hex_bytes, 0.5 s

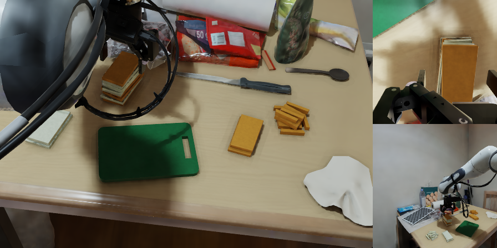R -82 655 726, -1 100 -1, -93 -1 37, 82. Camera 743, 6 75 66, 100 -8 0

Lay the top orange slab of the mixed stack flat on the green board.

8047FE7FB800800800131
